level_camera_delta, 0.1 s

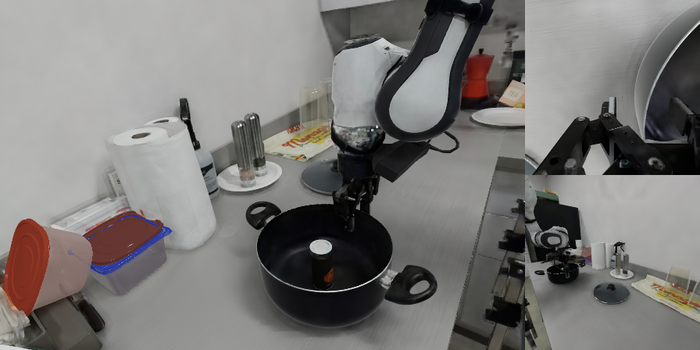R 148 386 524, 0 100 -1, -73 -1 -69, 60. Camera 469, -6 44 90, 99 13 0

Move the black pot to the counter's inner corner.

R500497504501499501501
